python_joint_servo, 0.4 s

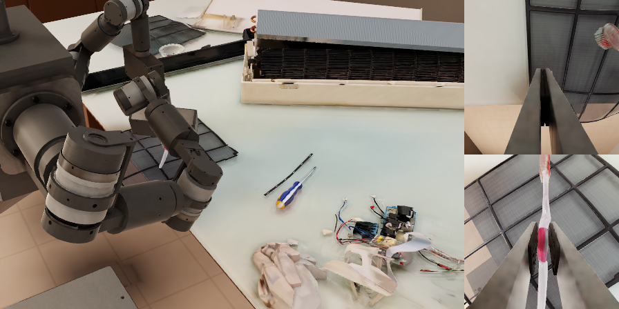R joints 155 -109 9 75 46 -72 -141, 366 105 45, 26 46 -85, 80 -59 -7, 11. L joints -129 -91 136 -107 -36 132 -65, 378 251 74, 0 0 -100, 1 -100 0, 0. Camera -180 -1076 898, 44 70 -57, 85 -53 0
right.servo_j([2.704, -1.907, 0.157, 1.312, 0.805, -1.252, -2.462])
right.gripper.move(0.011)
left.servo_j([-2.258, -1.589, 2.367, -1.872, -0.635, 2.297, -1.134])
left.gripper.move(0.000)

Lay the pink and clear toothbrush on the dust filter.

right.servo_j([2.690, -1.909, 0.143, 1.292, 0.801, -1.237, -2.465])
right.gripper.move(0.032)
